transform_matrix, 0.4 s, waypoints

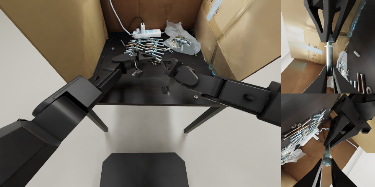R 611 -80 148, 81 54 -23, -23 65 73, 16. L 655 -38 131, 20 -98 7, -21 -12 -97, 10. Base. Camera 220 25 555, 50 0 -87, -1 -100 0
right matrix: -0.544 -0.228 0.807 0.611 0.534 0.648 0.543 -0.080 -0.647 0.726 -0.231 0.148; gripper: 0.016
left matrix: -0.956 -0.213 0.203 0.655 -0.182 -0.115 -0.977 -0.038 0.231 -0.970 0.071 0.131; gripper: 0.010
base: 0.000 0.000 0.000

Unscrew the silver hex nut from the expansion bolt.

right matrix: -0.192 -0.566 0.802 0.609 -0.137 0.825 0.549 -0.078 -0.972 -0.004 -0.236 0.149; gripper: 0.000
left matrix: -0.957 -0.210 0.201 0.654 -0.180 -0.117 -0.977 -0.040 0.229 -0.971 0.074 0.133; gripper: 0.000
